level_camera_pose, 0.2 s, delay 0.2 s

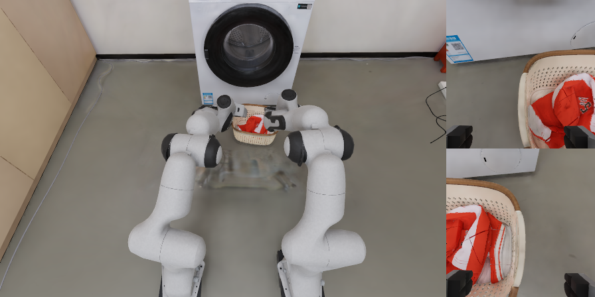R 301 1088 947, 7 95 30, 98 -1 -20, 78. L 12 1088 995, 11 86 50, 98 0 -20, 78. Camera 1307, -2 82 57, 100 3 0
R575772487507595530598499480078 L503772499511586550598500480078

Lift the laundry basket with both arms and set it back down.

R577782493507594533598500479070 L506782507513581557598500478070
